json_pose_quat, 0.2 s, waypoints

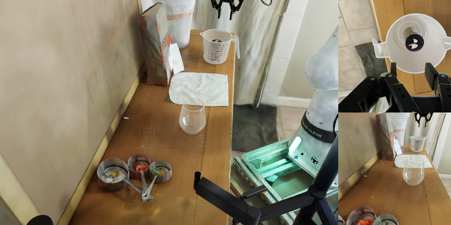R 570 14 211, 7 -7 -100, 72 69 0, 45. Camera -415 715 680, 70 -32 -64, -41 -91 0
{"arm": {"position": [0.570, 0.014, 0.211], "rotation": [0.045, 0.390, 0.919, -0.019], "gripper": 0.045}}

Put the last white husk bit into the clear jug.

{"done": true}
